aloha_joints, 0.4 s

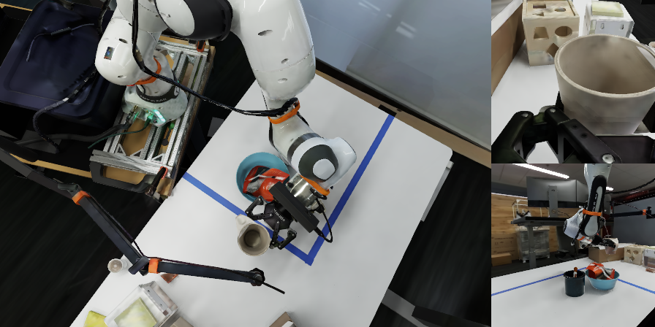R joints -2 32 -21 -118 -58 112 -37, 387 -388 183, -51 -76 -40, -84 55 3, 73. Camera 376 -425 997, -7 29 -96, 97 23 0
[-0.027, 0.565, -0.369, -2.065, -1.020, 1.948, -0.643, 0.82]

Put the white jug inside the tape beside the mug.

[0.157, 0.390, -0.253, -2.207, -0.991, 1.793, -0.550, 0.37]
